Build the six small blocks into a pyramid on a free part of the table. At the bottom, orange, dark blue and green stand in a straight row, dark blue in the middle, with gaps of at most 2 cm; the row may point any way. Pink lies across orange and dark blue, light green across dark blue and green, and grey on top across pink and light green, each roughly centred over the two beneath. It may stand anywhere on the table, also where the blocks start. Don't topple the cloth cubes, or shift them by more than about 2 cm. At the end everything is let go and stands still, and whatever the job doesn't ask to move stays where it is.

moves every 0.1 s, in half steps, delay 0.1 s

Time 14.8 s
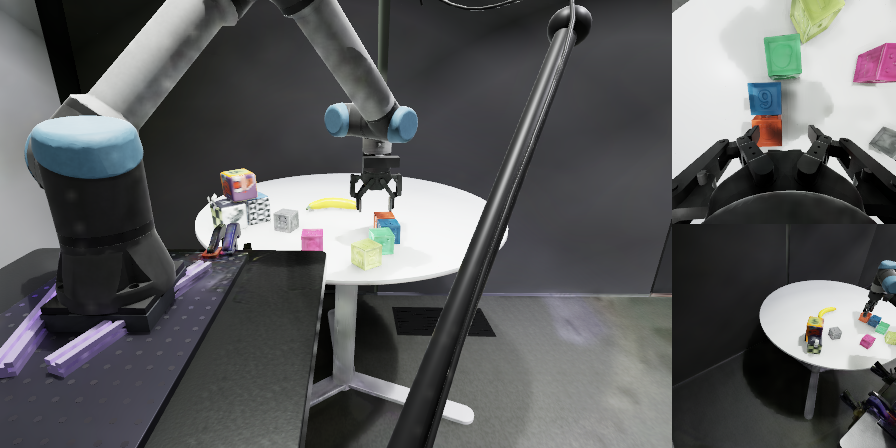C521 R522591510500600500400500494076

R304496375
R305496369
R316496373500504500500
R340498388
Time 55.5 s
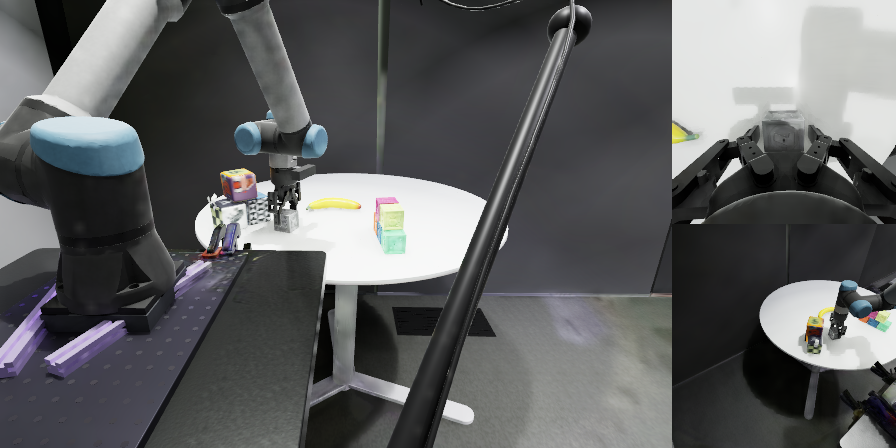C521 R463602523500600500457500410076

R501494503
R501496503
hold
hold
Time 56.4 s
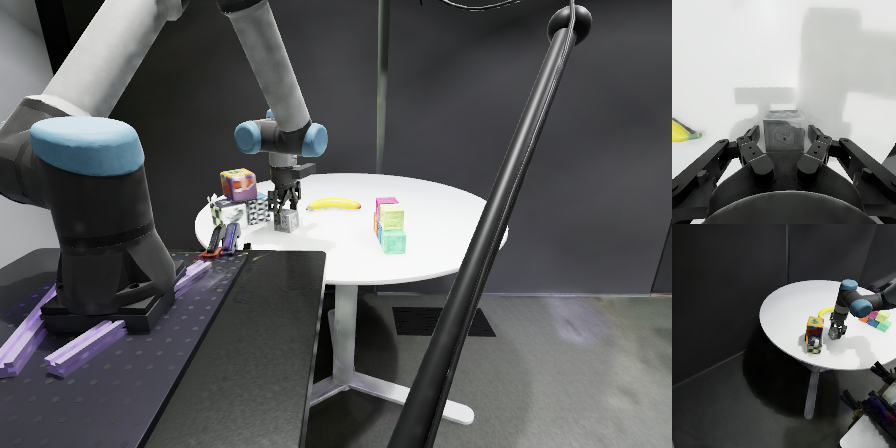C521 R463601523500600500457500410076

hold
R500500500500500500460
R500500500500500500460
R500500500500500500460
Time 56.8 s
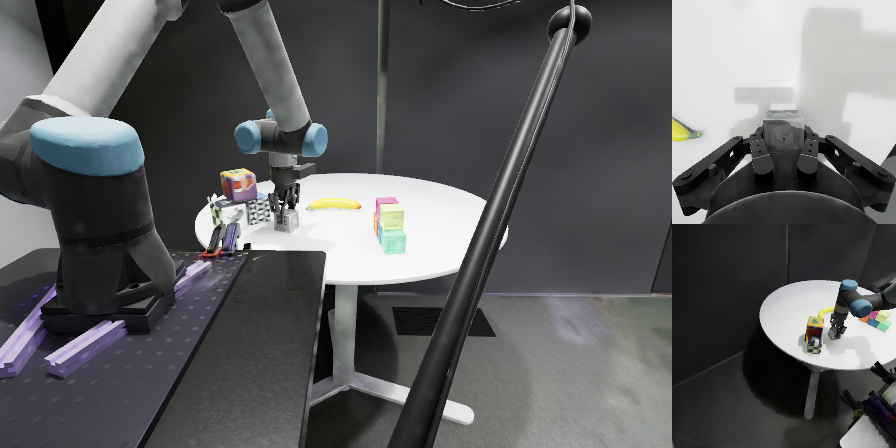C521 R463601523500600500457500410050

R500500500500500500460
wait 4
R500488500
R500476500
R500466500
R500458500
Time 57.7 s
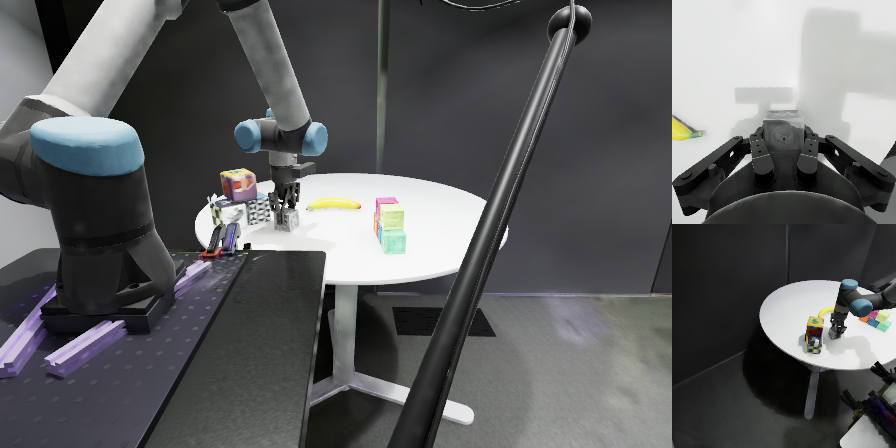C521 R463600524500600500457500410050

R500454500
R498452499
R498458499
R498470499
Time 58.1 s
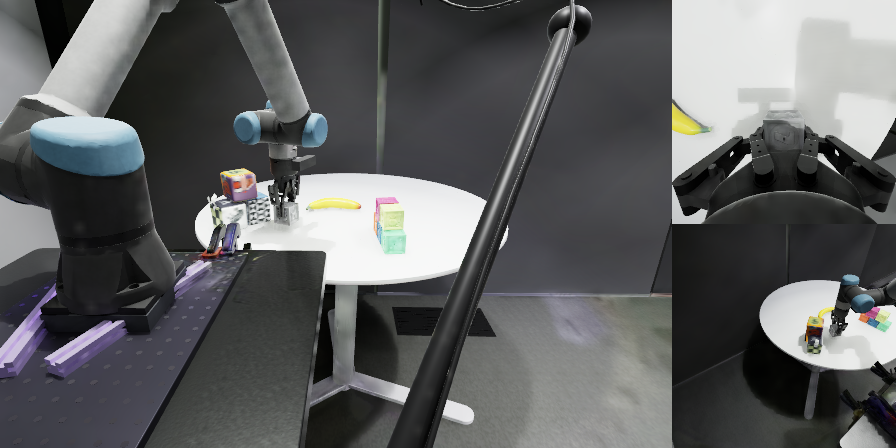C521 R464594524500600500457500410050

R498480499
R498490499
R498496499
R500498500
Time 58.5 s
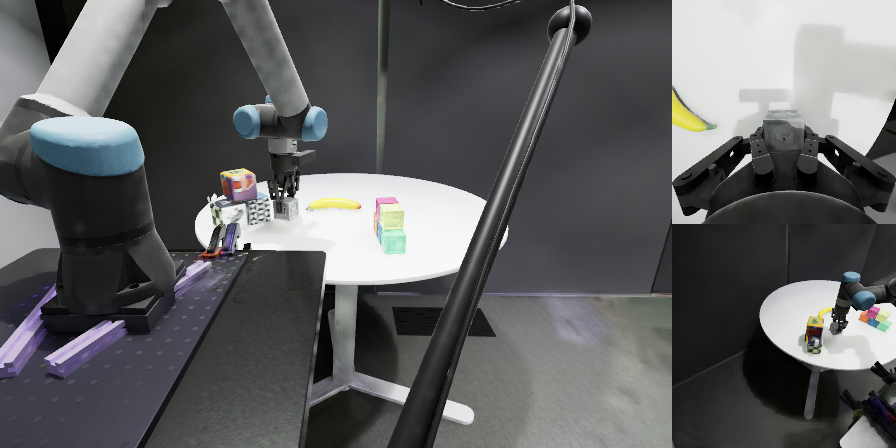C521 R464592524500600500457500410050

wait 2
R507498499
R529490497500494500490
R559480495500488500490
R598468491500480500490
R636456484500472500490
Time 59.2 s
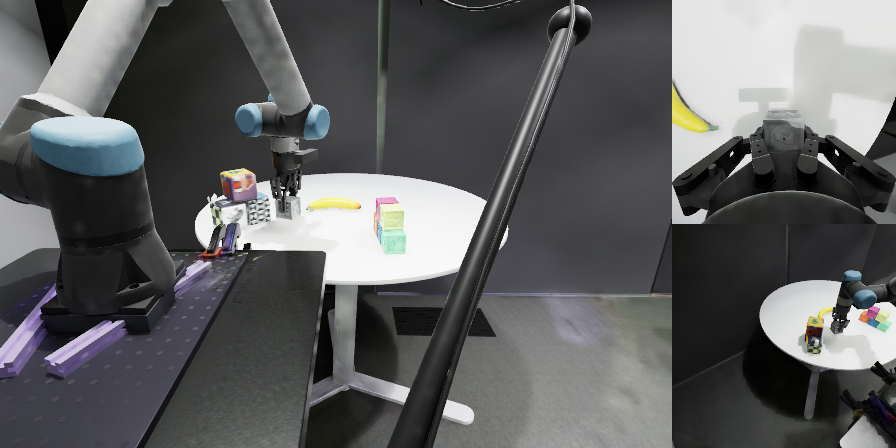C521 R467590523500600500460500408050

R670444475500466500490
R697434462500460500490
R716426448500456500490
R725420434500454500490
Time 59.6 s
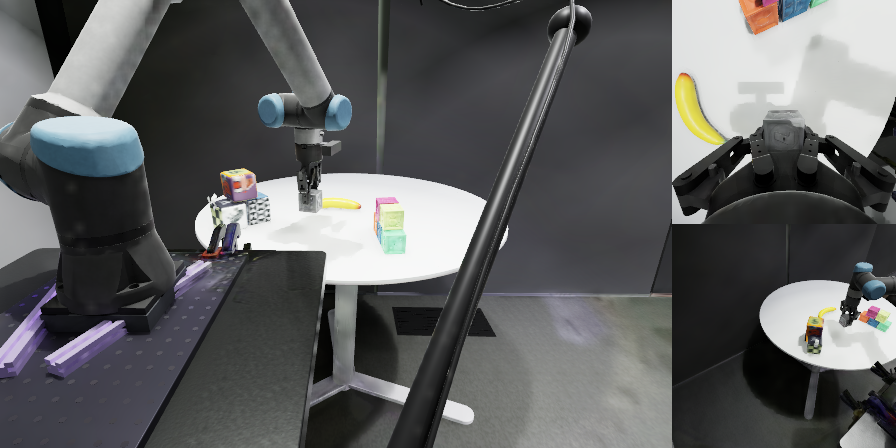C521 R488584520500600500474500403050

R725416423500454500490
R716418414500454500490
R698422409500458500490
R674428412500462500490
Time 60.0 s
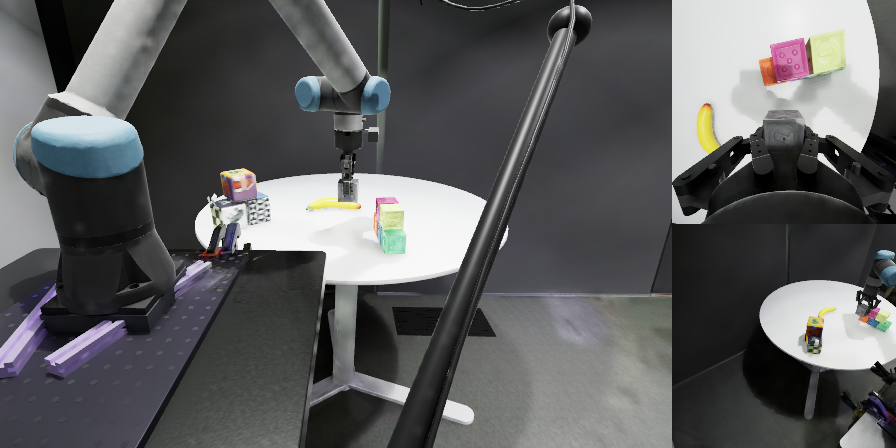C521 R514574512500600500493500400050

R644440421500468500490
R605454438500476500490
R568470457500484500490
R541484474500492500490
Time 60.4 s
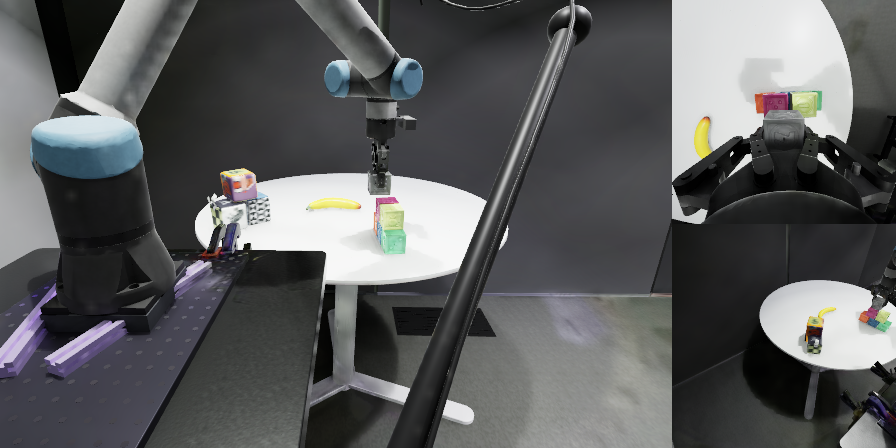C521 R530567503500600500506500400050

R521492486
R511496492
R506498497
R504500497
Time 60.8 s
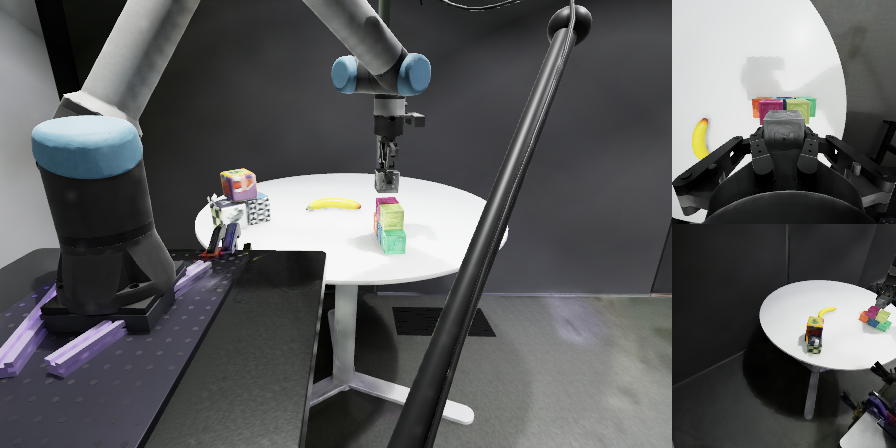C521 R532566501500600500507500400050

hold
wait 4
R504516500
R513546500
R518562500
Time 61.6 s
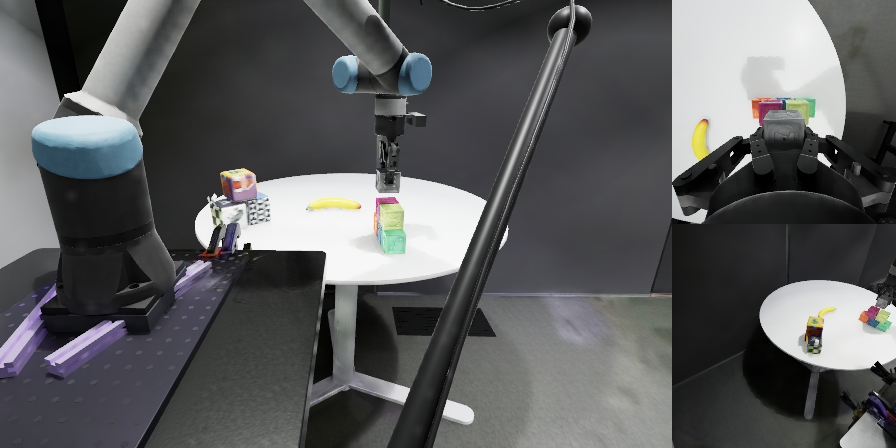C521 R533566501500600500507500400050

R515558501
R511544501
R504528500
R503518499
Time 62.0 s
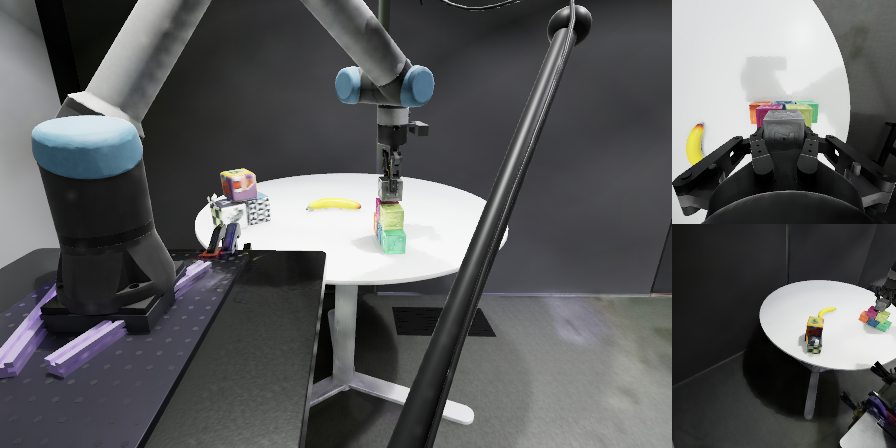C521 R535572501500600500507500400050

R501512498
R498508499
R498506499
hold
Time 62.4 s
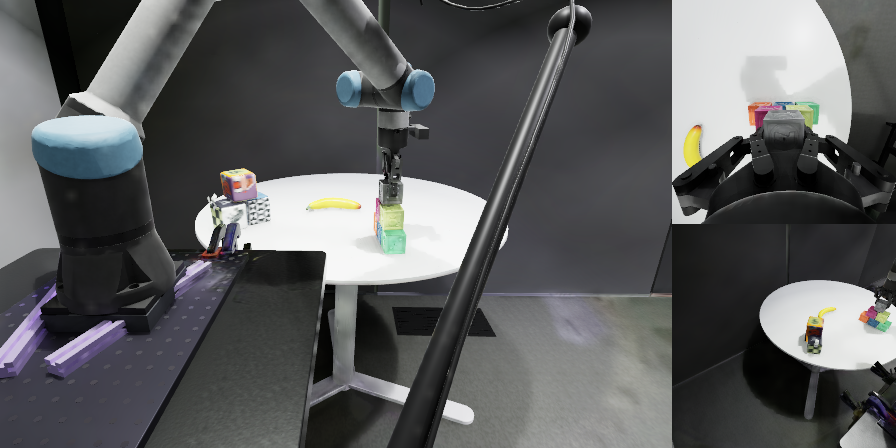C521 R535573501500600500507500400050

hold
hold
hold
hold
R500498500500500500526
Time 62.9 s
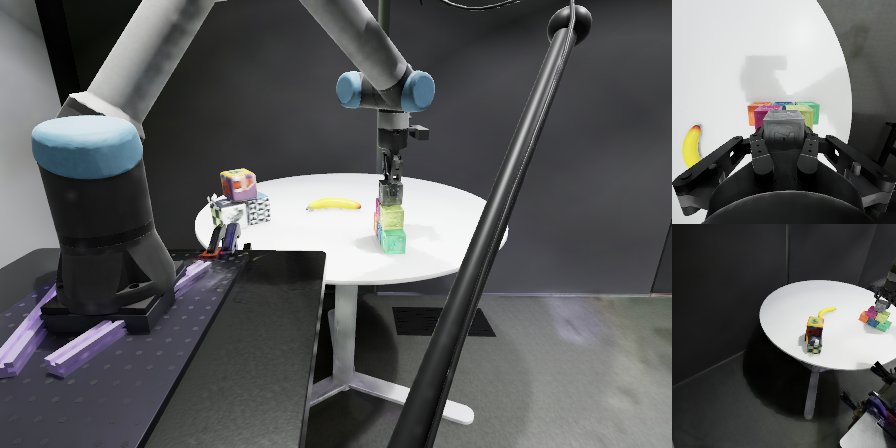C521 R535574501500600500507500400050

R500498500500500500526
R500496500500500500526
R500496500500500500526
R500484500500500500525
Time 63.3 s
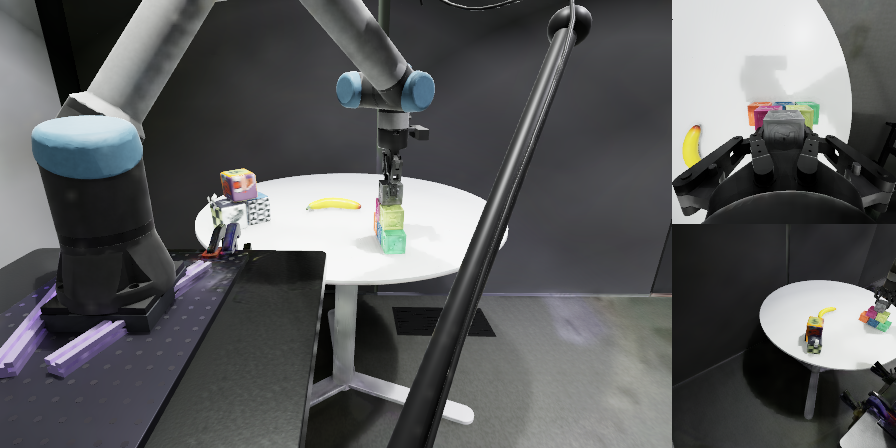C521 R535574501500600500507500400065

R500472500500500500511
R500460500
R502454501
R502448501
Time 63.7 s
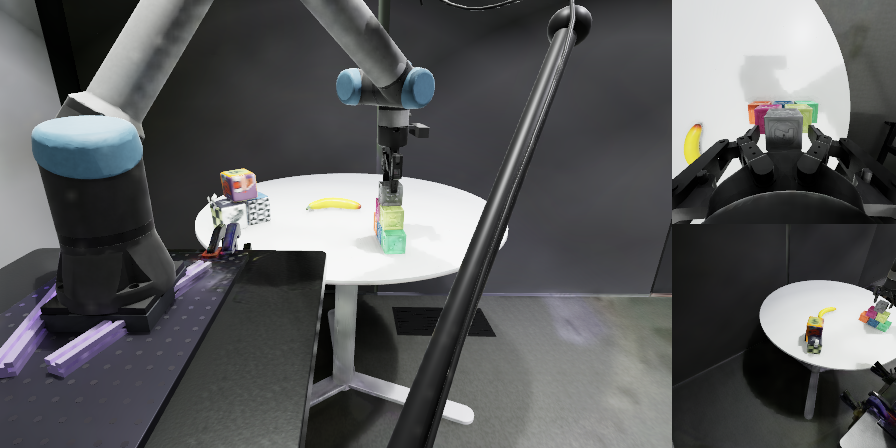C521 R535571501499600500507500400075

R504446502
R504446502
R504444502
R504456502
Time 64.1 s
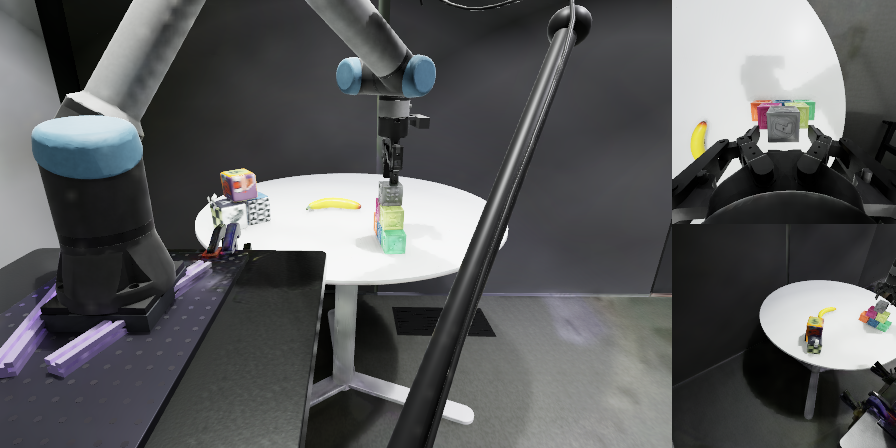C521 R535565501499600499507500400076

R502466501
R502478501
R502486501
R502490501
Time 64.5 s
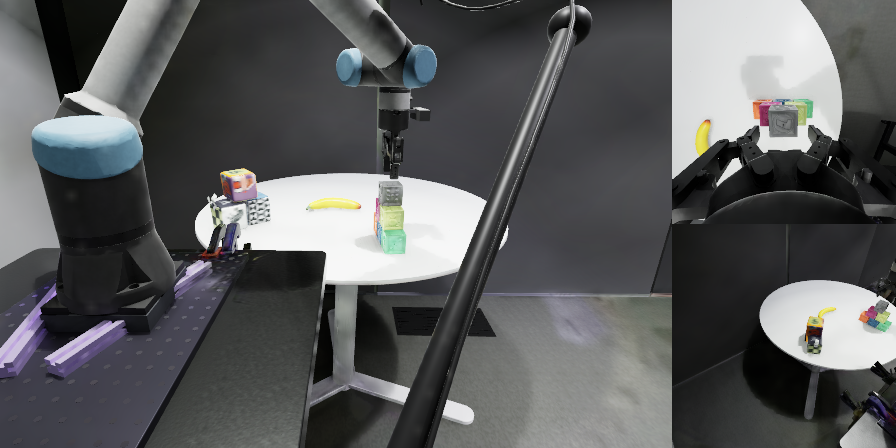C521 R535562501499600499507500400076

R504492502
R504494502
R502496501
hold
